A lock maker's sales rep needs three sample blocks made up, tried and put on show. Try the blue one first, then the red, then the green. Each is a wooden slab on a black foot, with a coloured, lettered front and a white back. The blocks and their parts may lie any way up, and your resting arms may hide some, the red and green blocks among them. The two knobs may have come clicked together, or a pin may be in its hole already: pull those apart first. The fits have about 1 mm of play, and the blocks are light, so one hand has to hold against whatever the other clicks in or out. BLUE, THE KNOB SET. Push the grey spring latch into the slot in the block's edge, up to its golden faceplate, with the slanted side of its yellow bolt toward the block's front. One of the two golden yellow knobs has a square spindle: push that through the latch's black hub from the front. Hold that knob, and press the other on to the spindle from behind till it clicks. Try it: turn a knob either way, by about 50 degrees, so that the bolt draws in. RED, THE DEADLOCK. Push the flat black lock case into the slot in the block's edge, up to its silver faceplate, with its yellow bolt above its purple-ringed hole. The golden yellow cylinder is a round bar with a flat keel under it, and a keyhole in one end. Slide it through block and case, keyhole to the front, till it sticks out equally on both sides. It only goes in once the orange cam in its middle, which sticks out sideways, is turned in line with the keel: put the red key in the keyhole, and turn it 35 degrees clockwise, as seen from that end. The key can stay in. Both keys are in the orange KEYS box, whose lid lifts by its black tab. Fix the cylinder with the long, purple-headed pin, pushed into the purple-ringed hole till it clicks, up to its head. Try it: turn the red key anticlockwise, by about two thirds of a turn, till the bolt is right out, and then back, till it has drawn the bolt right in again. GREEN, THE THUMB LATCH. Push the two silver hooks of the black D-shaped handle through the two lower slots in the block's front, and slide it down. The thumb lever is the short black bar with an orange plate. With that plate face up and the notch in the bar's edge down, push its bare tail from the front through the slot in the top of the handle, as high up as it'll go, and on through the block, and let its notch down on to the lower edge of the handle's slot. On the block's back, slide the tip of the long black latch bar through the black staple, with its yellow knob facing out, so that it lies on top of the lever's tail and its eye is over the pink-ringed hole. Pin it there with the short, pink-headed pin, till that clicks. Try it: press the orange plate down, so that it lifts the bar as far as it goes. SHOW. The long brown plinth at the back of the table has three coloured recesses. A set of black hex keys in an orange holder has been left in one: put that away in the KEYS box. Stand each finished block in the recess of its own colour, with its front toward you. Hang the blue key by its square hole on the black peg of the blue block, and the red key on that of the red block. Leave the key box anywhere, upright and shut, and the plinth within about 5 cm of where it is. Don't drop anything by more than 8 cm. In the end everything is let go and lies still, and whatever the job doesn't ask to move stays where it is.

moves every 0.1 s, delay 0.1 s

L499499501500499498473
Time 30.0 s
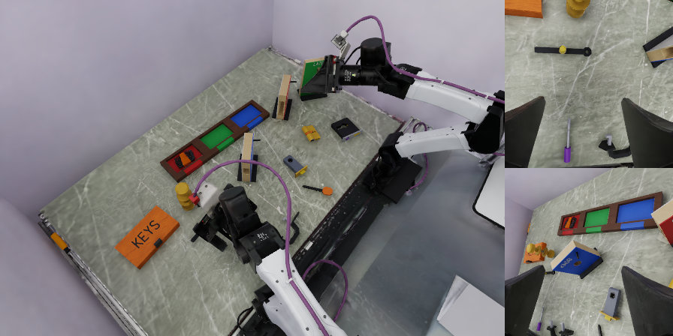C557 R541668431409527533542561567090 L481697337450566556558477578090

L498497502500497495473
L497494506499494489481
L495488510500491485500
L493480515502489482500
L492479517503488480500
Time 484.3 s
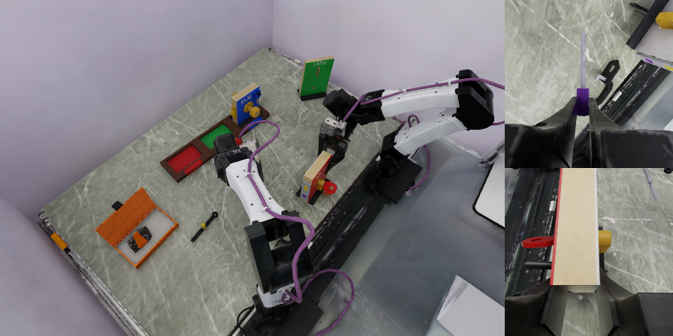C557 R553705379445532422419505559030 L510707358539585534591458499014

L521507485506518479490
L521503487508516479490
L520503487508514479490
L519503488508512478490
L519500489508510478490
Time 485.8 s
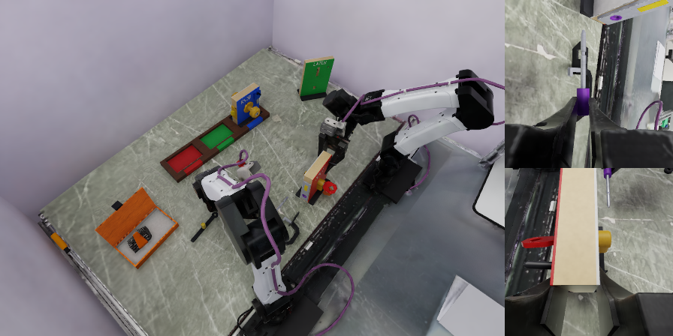C557 R553705379446532422419505559030 L518715350581551529559427465014

L508490500503498491490
L508490500502498492490
L507491500502498493490
L506493500501498494490
L504495500501499496490
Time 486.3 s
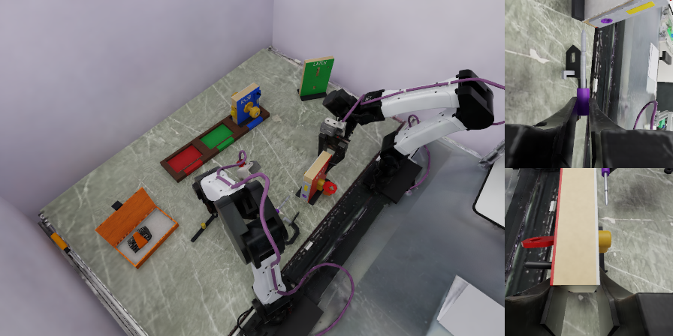C557 R553705379446532422419505559030 L519713350583546530555425464014

L502497501
hold
hold
hold
hold
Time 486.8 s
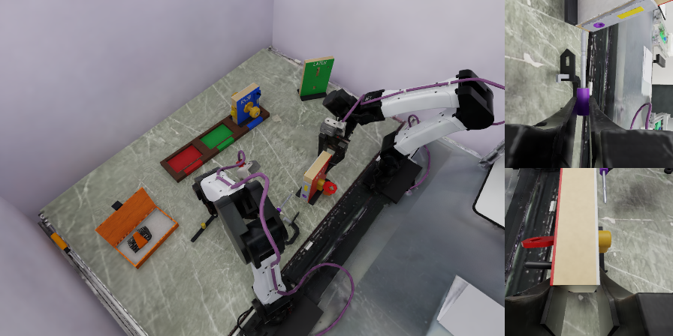C557 R553705379446532422419505559030 L520712350585543531553423463014

L503501499
L505501499
L511502497
L514501498501499500490
L512499500
L511496503504499501490
L509495505505499502490
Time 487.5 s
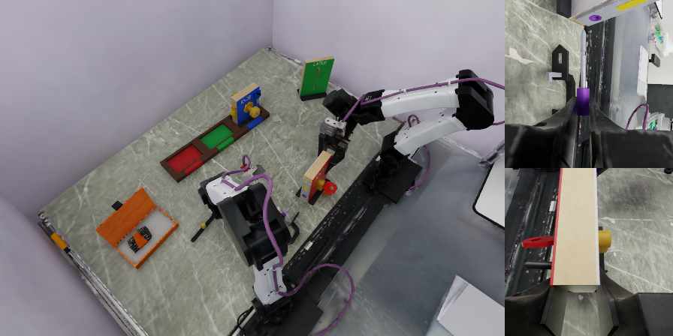C557 R553705379446532422419505559030 L524713347585542530551421466014

L510496503504499501490
L509496503504499501490
L508497504504499501490
L508497504504499501490
L508497504504499501490
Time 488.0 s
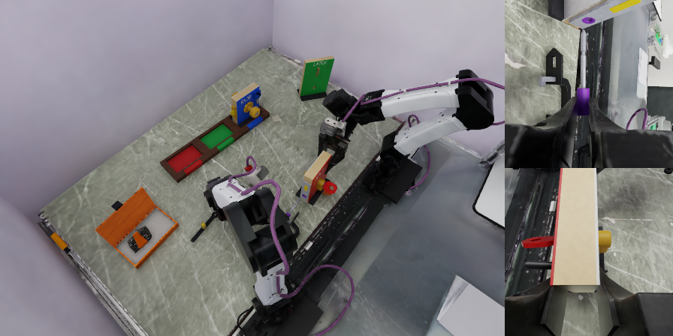C557 R553705379446532422419505559030 L527713346585542531551421466014

L506496505504499502490
L504496505504499502490
L502496505504500502490
L502497505503500501490
L501497505503500501490
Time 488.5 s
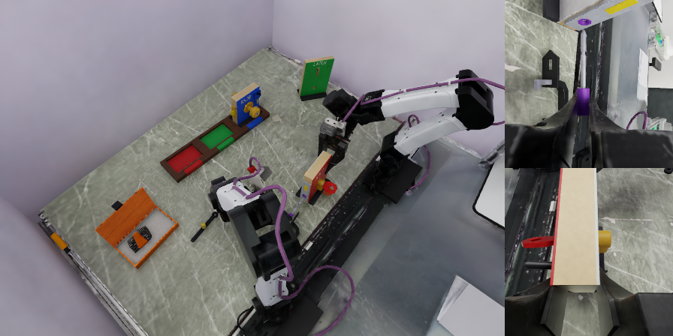C557 R553705379446532422419505559030 L529713346585542532552422465014

L502497504503500501490
L501497504503500501490
L501497503
L500499502
hold
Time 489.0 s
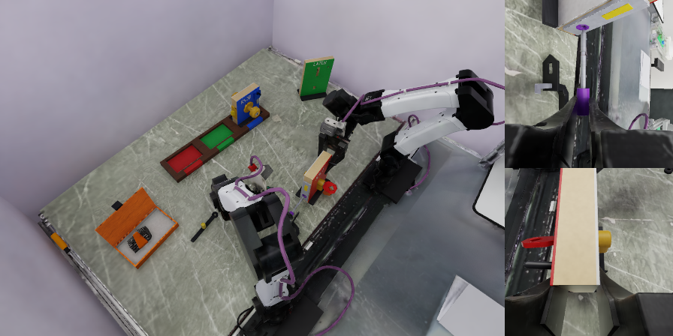C557 R553705379446532422419505559030 L529712347585542533552423463014

hold
hold
hold
L500500499499500500506
L501500499
hold
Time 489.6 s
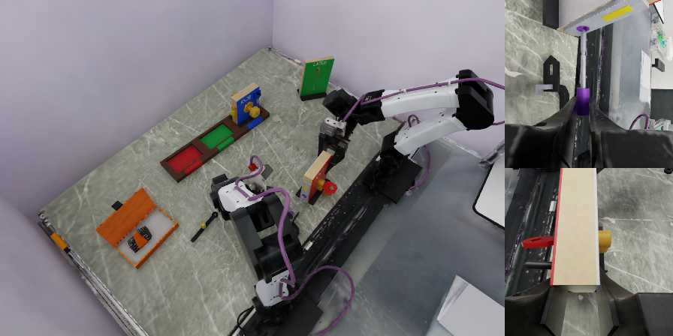C557 R553705379446532422419505559030 L529712348584542534553423463014

L502500499
L503501500
L503501501
L503500503
L502499505
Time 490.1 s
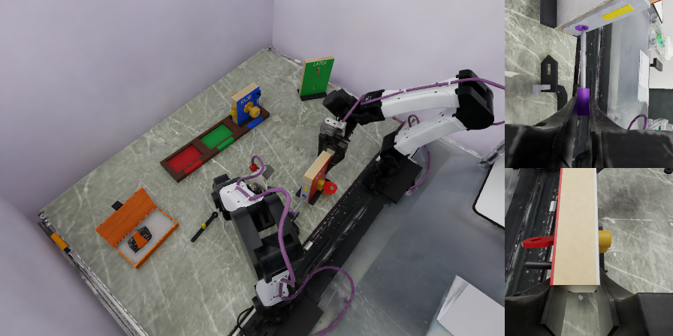C557 R553705379446532422419505559030 L530713347585542533552422464014

L502499506
L503499506
L503499506
L502499505
L502499503
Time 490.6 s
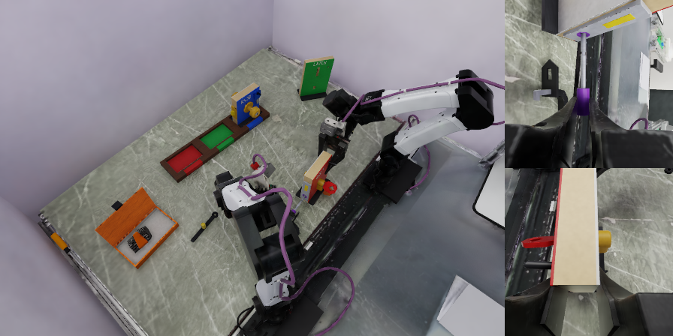C557 R554705379446532422419506559030 L531713349585542533552423464014

L501499502
hold
hold
hold
L501499501
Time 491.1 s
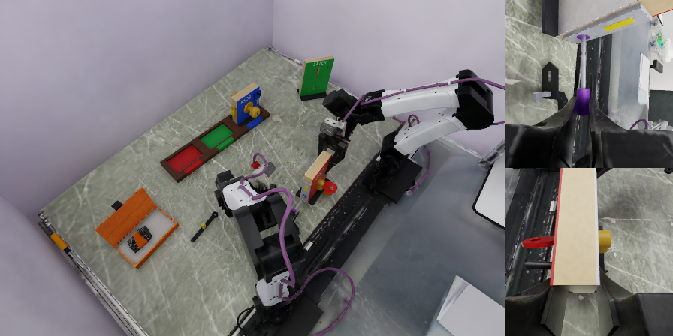C557 R554705379446532422419506559030 L531713350585542533552423464014

L501499502
L504500505
L506500508
L509501512
L510500514
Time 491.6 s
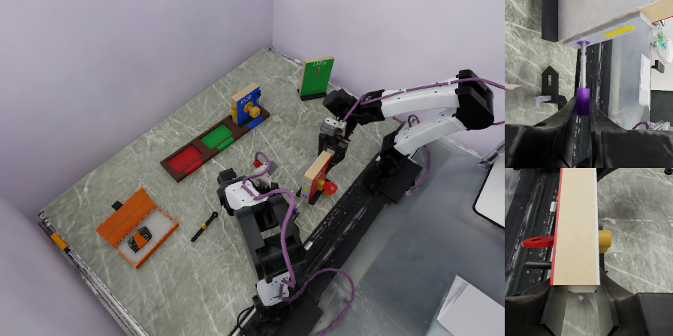C557 R554704379446531422419506559030 L533713351584542533553423463014

L510500515
L510501515
L507501512
L506501512
L506501511
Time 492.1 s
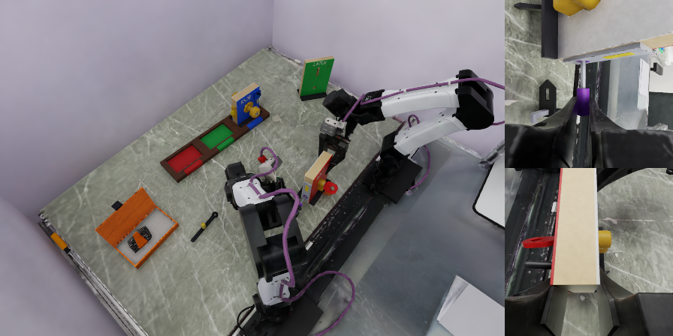C557 R554704378446531422419506558030 L536713355584543533553422465014

L506501512
L505501510
L505501511
R499501501 L506501513
L506501513
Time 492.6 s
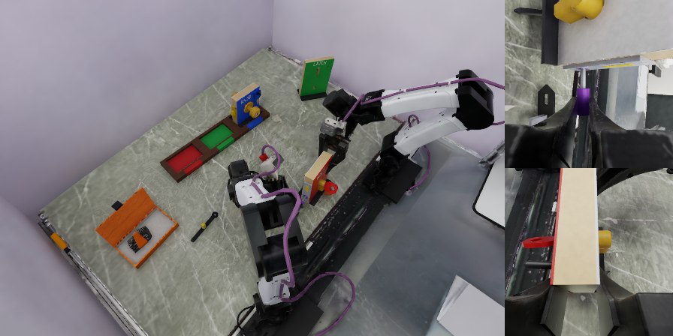C557 R554704378446531422419507558030 L538713356584543533553422467014

R498501501 L505501512
R498501501 L505501511
R498501502 L504501510
R498501502 L503501510
R498501502 L503501509
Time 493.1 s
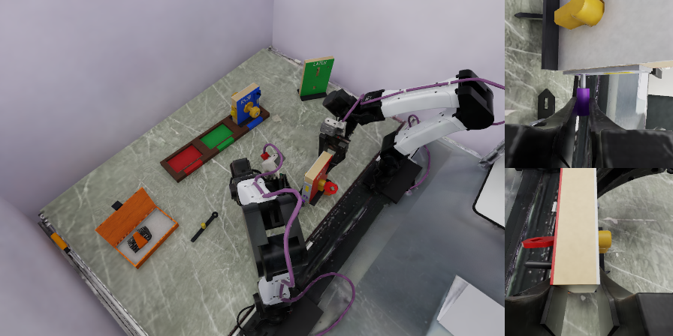C557 R554704378446531422419507558030 L538713357584543533553422467014

L503501509
L503501509
L503501508
L503500507
L502500506
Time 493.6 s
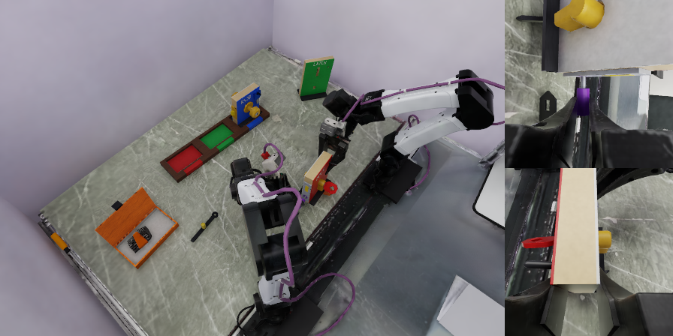C557 R554705379446532422419507559030 L538713358584543533554423466014

L502500505
L502499505
L502499504
L502498503
L502498503
